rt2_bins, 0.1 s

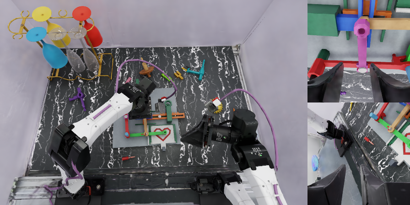R 177 -129 234, 26 93 -27, 52 -37 -77, 24. L 321 70 89, 8 -10 -99, -100 -6 -8, 42. Camera 73 -3 839, 37 -2 -93, -2 -100 1

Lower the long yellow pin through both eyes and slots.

0 128 128 128 128 128 128 188 128 128 128 128 128 128 136
